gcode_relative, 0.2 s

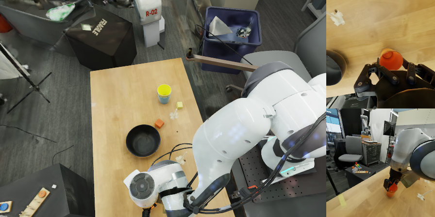R 596 116 70, 1 0 -100, 15 99 0, 78. Camera 546 222 1006, -6 -50 -86, -99 11 0

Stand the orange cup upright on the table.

G91 G1 X0.0 Y0.0 Z0.0 A0.0 B0.0 C0.0 S37.7
